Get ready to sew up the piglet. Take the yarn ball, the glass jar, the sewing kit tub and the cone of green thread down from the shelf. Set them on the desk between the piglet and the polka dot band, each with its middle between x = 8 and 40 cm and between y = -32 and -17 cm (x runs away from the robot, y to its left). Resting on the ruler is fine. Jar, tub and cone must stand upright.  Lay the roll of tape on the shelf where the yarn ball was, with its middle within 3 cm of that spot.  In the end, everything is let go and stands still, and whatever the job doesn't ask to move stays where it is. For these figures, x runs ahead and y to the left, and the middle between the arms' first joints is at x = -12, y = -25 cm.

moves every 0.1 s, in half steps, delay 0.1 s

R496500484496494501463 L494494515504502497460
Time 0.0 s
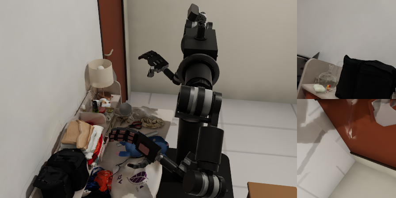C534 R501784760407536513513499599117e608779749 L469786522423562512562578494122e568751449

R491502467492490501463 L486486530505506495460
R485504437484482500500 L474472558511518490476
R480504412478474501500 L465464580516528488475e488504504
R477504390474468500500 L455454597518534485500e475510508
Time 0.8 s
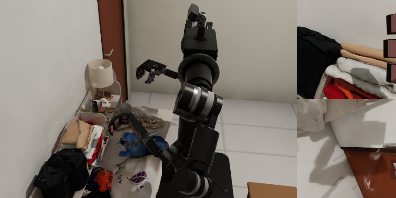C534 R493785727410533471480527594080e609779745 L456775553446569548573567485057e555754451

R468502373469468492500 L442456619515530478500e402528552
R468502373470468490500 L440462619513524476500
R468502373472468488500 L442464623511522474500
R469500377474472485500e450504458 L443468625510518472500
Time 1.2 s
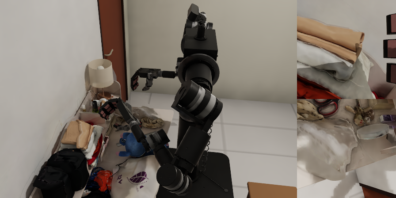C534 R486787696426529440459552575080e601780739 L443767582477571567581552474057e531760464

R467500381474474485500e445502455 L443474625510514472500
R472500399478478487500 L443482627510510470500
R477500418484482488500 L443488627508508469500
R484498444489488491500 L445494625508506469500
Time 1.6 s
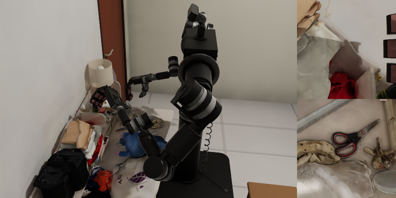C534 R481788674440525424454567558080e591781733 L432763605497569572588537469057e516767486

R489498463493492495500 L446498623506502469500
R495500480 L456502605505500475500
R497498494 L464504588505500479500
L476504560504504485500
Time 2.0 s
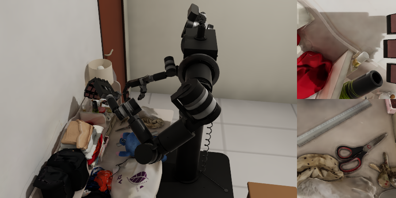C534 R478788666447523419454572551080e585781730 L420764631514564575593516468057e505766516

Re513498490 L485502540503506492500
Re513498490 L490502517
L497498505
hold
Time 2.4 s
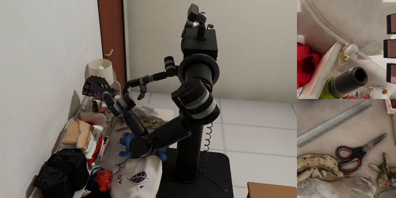C534 R478788665447523419454572551080e586781729 L417765638520562576593511466057e499762522

hold
hold
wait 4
L490512501
L478522503
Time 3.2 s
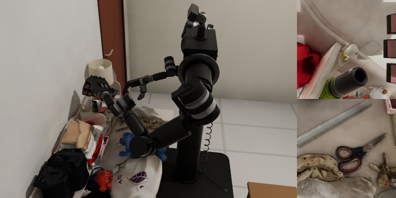C534 R478788665447523419453572551080e586781729 L416765639520562576593511466057e498762521

L471538496
L470550488502498500500
L480544487
L495532493
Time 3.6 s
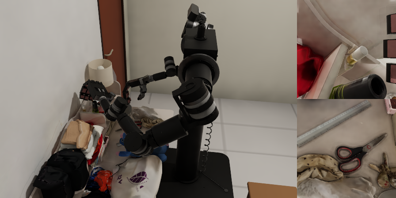C534 R478788665447523419453572551080e586781729 L411773637519562576593513467057e493757517

L500518498
L500506500
hold
hold
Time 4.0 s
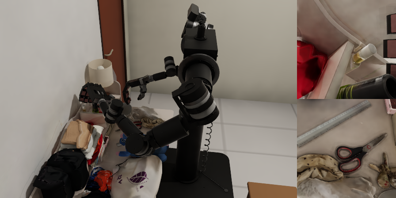C534 R478788665447523419453572551080e586781729 L410776637519561577594512467057e494759518

hold
L498500502500500498468
L497500505500500498468
L496496503
L498496502
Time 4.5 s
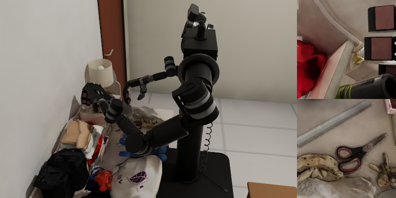C534 R478788665447523419453572551080e586781729 L410776637520561577594511467025e493758518

L497466505
L495436507
L491428505
L491434507497500506500
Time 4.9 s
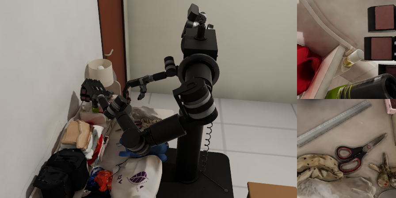C534 R478788665447523419453572551080e586781729 L409768638521561577594510467025e489754516

L497464505
L498490502
hold
hold
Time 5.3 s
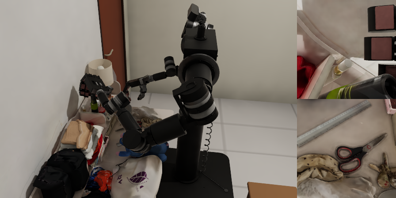C534 R478788665447523419453572551080e586781729 L408761639519562576594511467025e490755520

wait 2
L506486501
L513472504
R488496498505498503500 L529450504502504500500
R473494496507496507500 L542434500502508500500
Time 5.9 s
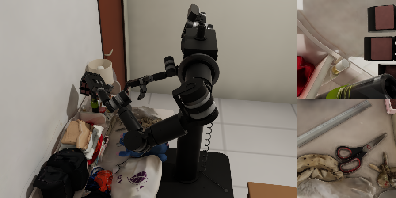C534 R478788665447524419453572552080e584781729 L411757639520561576594511466025e492756522

R446486489516490512500 L552436485500510502500
R425480484523486517500 L561442473500510502500
R404470479527484522500 L568462450500508500500
R390468479534482526500 L572480434500508500500
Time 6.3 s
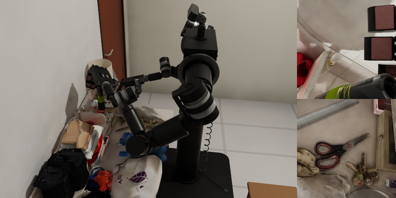C534 R465785663451529418442559556081e573779729 L423744635526561575591511460025e495758518

R388466477532484528500 L571502413
R392468479530486528500 L569516400500504500500
R411474484525490523500 L562530395
R428480488521492517500 L556536391498498500500
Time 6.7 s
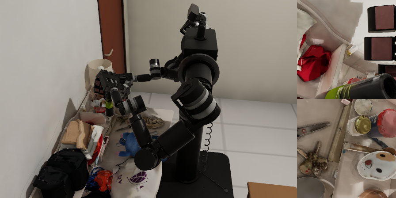C534 R442778658453539421426532559081e553775730 L438745617529561574589511456025e504763499

R450486491514494512500 L548538394498496500500
R467488494509496509500 L542540397500494500500
R485494496505498505500 L535536414
R496498499 L527532430500496498500
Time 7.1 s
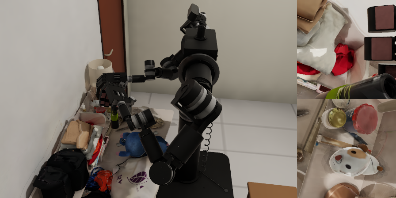C534 R433776657453542423422521559081e546771730 L447751597526561575590512458025e517763478

L517522451e538486452
L512516468e526490470
L506506485
L501502496
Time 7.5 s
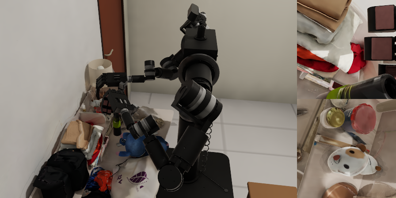C534 R432776657452542423422520559081e545771730 L451756586525561575591512460025e526759466

hold
hold
R490516499508502501500
R479532497516502502500
R460558491533502504500
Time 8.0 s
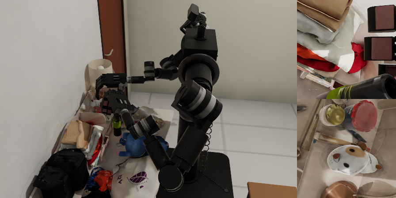C534 R431777657452544424422518560081e545771729 L451756586525561575591511460025e526759465

R446580491547502506500
R454580490543500506500
R462576491537502505500
R479558495523502503500
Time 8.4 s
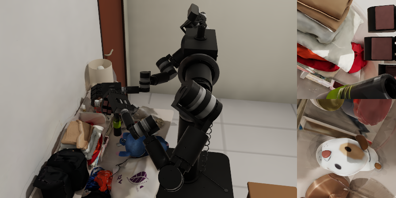C534 R421794655449563442423495563081e539766720 L451756586525561575591511460025e526759465

R491536495510500503500
R498518500
hold
hold
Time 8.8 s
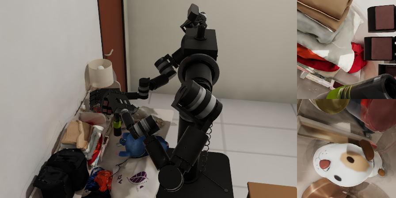C534 R419801655447567447423489563081e537764715 L451756586525561575591511460025e526759465

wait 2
R490500501500500500495
R480500503500500500495
R486498502500500500490
R496498501500500500490
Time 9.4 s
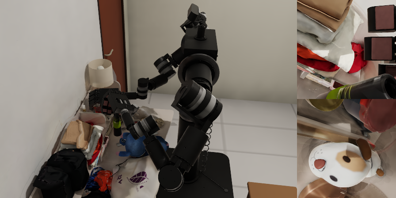C534 R417801655447567447423489563070e536763715 L451756586525561575591511460025e526759465

R500500500500500500490
R500500500500500500490
R500498500500500500496
hold
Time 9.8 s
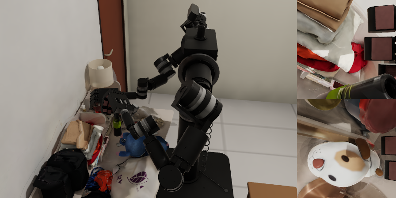C534 R417801655447567447423489563055e536763714 L451756586525561575591511460025e526759465

R500470500
R500440500
R500436500e503504508
R500440500
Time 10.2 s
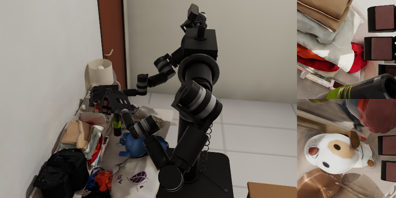C534 R417795655447567448423489563049e536763716 L451756586525561575591511460025e526759465

R500468500
R500492500
hold
hold
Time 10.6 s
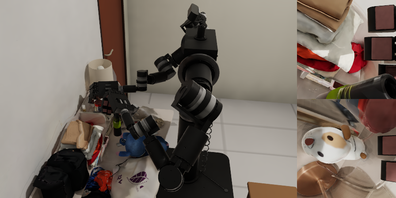C534 R417787655447567447423489563049e536763717 L451756586525561575591511460025e526759465

R514490498500496500500
R527482494500494498500
R555478490500490498500
R579472487500486498500
R601488486501482496500
